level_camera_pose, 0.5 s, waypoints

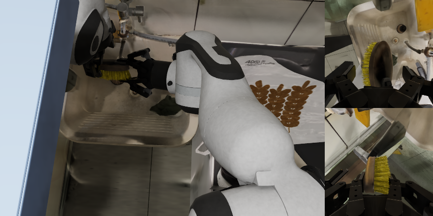R -110 888 419, -89 35 29, 3 69 -72, 36. L -156 856 435, 2 100 -1, 31 0 95, 85. Camera 1405, 0 94 33, 100 0 0
R472722355411535529503569428036 L461714359502600499531500595085

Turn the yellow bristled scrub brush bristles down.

R473722355411534530532594488000 L462714359496600501531500595085
